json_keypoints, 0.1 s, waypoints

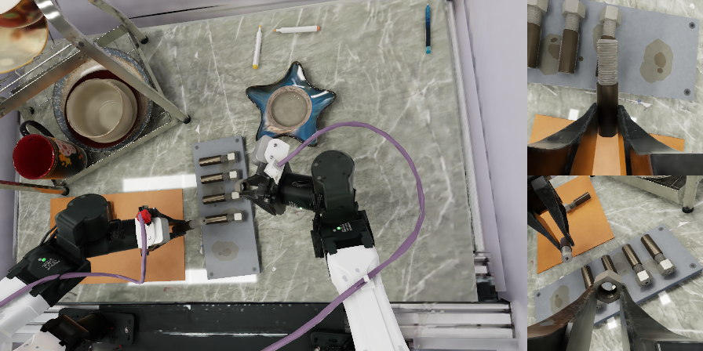R 337 -78 148, 18 97 -17, 93 -22 -29, 25. L 249 76 83, 16 -79 -59, -96 -27 10, 20. Camera 304 -194 707, 10 15 -98, 3 -99 -14
{"right": {"points": [316.0, -194.1, 168.6, 316.5, -72.8, 154.1, 358.4, -82.9, 141.2]}, "left": {"points": [230.2, 171.0, 154.0, 230.1, 70.8, 85.0, 268.9, 81.6, 81.0]}}

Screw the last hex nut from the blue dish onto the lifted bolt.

{"right": {"points": [293.9, -178.1, 170.3, 288.2, -57.8, 168.7, 307.8, -58.6, 164.5]}, "left": {"points": [262.5, 151.9, 170.0, 265.5, 46.2, 112.4, 285.5, 48.5, 112.8]}}
